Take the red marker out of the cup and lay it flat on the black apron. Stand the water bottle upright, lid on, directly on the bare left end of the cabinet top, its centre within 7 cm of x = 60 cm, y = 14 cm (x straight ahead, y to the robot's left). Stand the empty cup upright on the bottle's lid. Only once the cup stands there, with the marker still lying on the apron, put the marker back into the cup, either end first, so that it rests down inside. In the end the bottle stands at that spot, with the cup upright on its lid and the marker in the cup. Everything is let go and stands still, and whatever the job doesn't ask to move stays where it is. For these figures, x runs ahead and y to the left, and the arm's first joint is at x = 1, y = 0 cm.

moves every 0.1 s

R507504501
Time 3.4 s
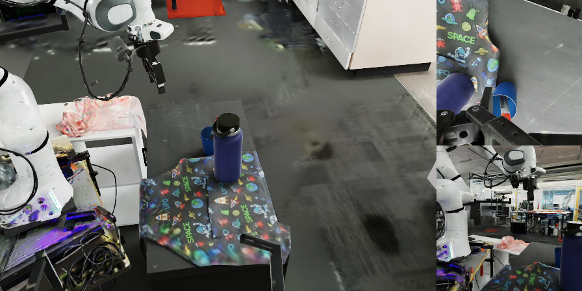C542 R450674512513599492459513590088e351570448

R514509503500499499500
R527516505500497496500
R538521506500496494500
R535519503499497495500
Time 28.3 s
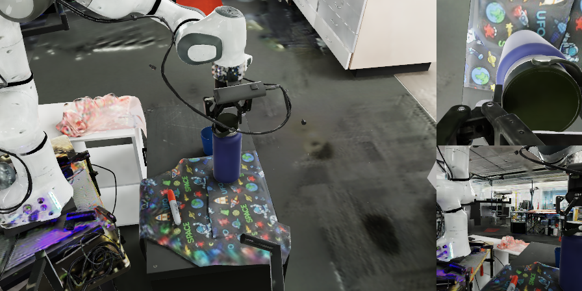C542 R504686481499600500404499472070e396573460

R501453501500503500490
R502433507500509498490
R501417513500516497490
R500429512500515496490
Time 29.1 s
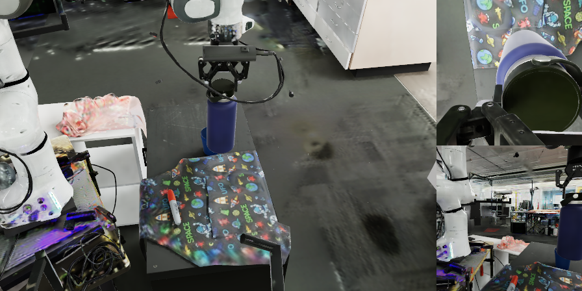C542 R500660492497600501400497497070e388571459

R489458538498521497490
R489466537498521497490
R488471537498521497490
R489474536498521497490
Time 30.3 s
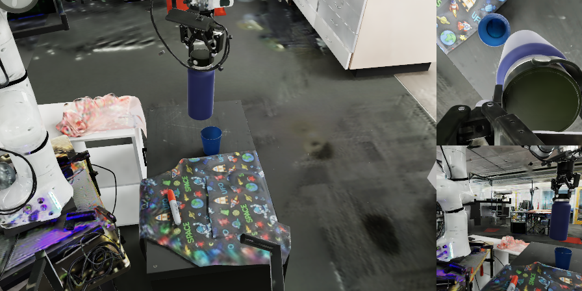C542 R483658530495600500413496550070e386571465

R499501540499521494490
R499504540499521494490
R499506540499521494490
R499507538499520494490
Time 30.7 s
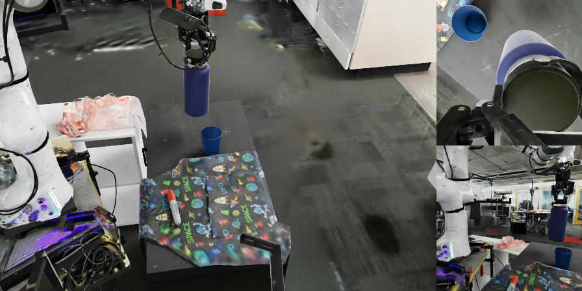C542 R479663541495600501424496565070e388572469

R500510537498520494490
R500512536498520494490
R501513534498519494490
R505505525499514494490
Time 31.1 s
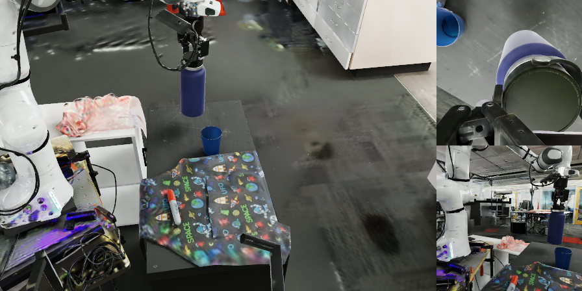C542 R475672551495600500436497577070e391574473

R507503521499512494490
R508501517499510494490
R508500516499509494490
R508499516499508494490
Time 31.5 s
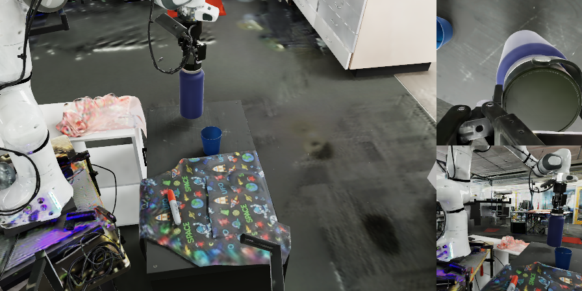C542 R474677556494600500443497582070e394575475

R508497515499507494490
R509495513499505494490
R510493511499504493490
R510493510499504493490
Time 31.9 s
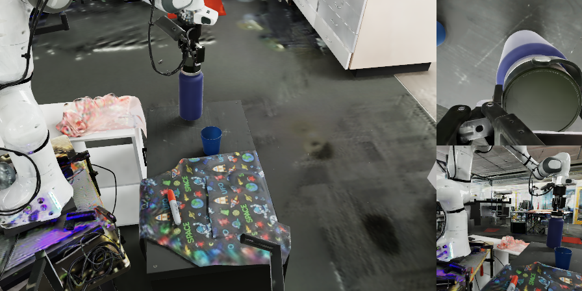C542 R473680558494600500445497584070e395576477

R510492510499504493490
R509493510499504494490
R509491509500503494490
R509489508500503494490
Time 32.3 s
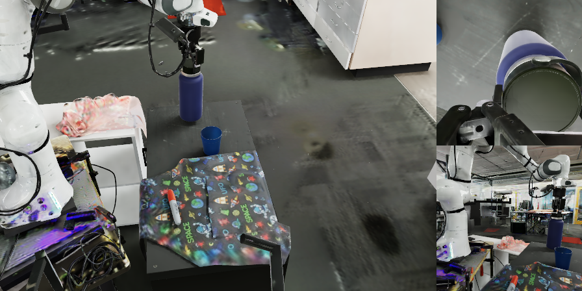C542 R473682559495600500446497584070e396577478

R510487506500503494490
R510486505499503494490
R509485505499502494490
R509485505499502494490
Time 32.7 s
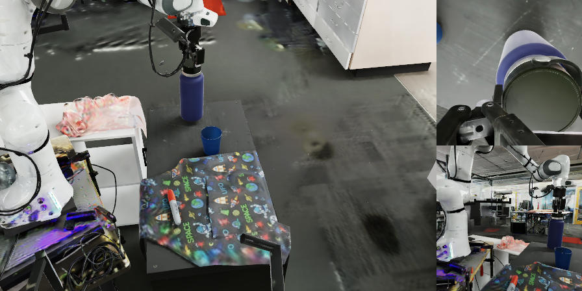C542 R473682560496600500447498585070e396577478

R508486505500502495490
R505490503500501497490
R503494499
R501497496
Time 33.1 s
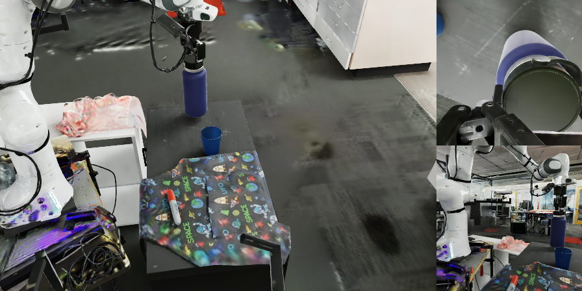C542 R475679562500600500448500585070e396577478

R500499496
R499500496
R498500497
R497500498
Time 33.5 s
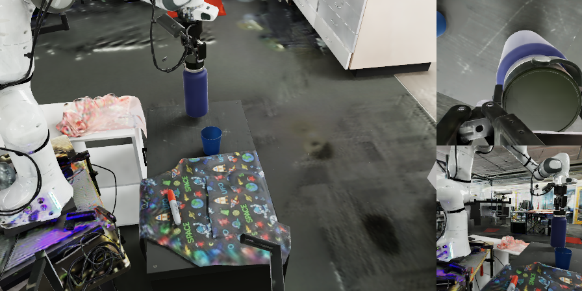C542 R476679561500600500448500586070e395577478

R497500498
R497500498
R497501498
R498501498
R498501498
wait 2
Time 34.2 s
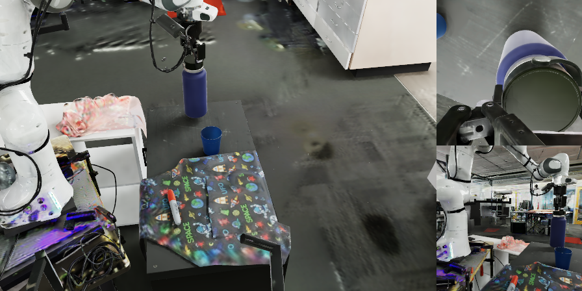C542 R475679561500600499448500586070e395577478

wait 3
R500506500
R500510500
R501512500
R502513502
